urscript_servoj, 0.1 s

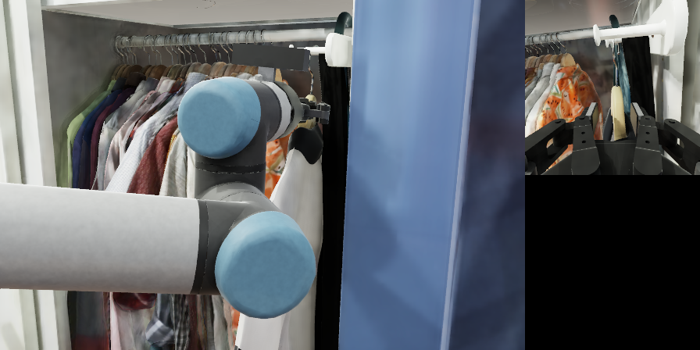R joints -232 -98 106 -186 -33 3, 560 -165 788, 100 7 -3, 7 -99 -9, 38. Camera -130 -414 838, 89 40 -21, 40 -91 0
servoj([-4.0552, -1.7024, 1.8503, -3.2389, -0.5840, 0.0514])
rq_move(141)

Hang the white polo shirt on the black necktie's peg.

servoj([-4.1059, -1.7589, 1.8634, -3.1914, -0.5354, 0.0434])
